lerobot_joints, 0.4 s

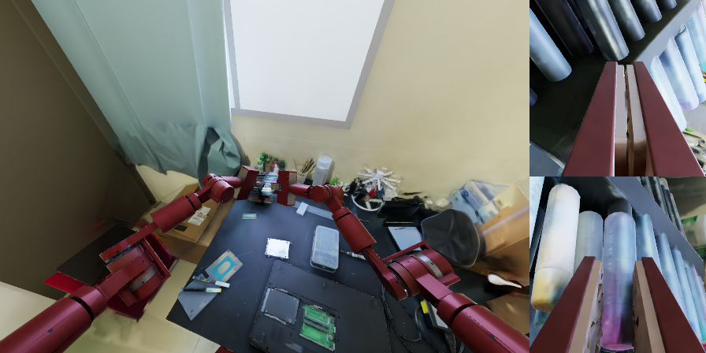R joints 156 -95 -115 -39 41 41 -91, 714 -35 135, 69 51 -52, 63 -6 77, 8. L joints 21 101 -31 -38 -47 35 -89, 720 34 137, 59 -54 -59, 43 -41 81, 0. Base. Camera 128 0 707, 75 1 -66, 1 -100 0
{"right_j1.pos": 155.6, "right_j2.pos": -95.0, "right_j3.pos": -114.9, "right_j4.pos": -39.2, "right_j5.pos": 41.2, "right_j6.pos": 41.5, "right_j7.pos": -90.9, "right_grip.pos": 11, "left_j1.pos": 21.0, "left_j2.pos": 100.9, "left_j3.pos": -31.0, "left_j4.pos": -38.2, "left_j5.pos": -47.0, "left_j6.pos": 35.3, "left_j7.pos": -88.7, "left_grip.pos": 0, "forward.pos": 0.0, "left.pos": 0.0, "turn_left.pos": 0.0}

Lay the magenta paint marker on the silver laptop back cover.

{"right_j1.pos": 152.3, "right_j2.pos": -91.3, "right_j3.pos": -114.1, "right_j4.pos": -48.1, "right_j5.pos": 40.8, "right_j6.pos": 46.2, "right_j7.pos": -89.6, "right_grip.pos": 2, "left_j1.pos": 21.1, "left_j2.pos": 100.9, "left_j3.pos": -31.0, "left_j4.pos": -38.2, "left_j5.pos": -47.0, "left_j6.pos": 35.3, "left_j7.pos": -88.7, "left_grip.pos": 0, "forward.pos": 0.0, "left.pos": 0.0, "turn_left.pos": 0.0}
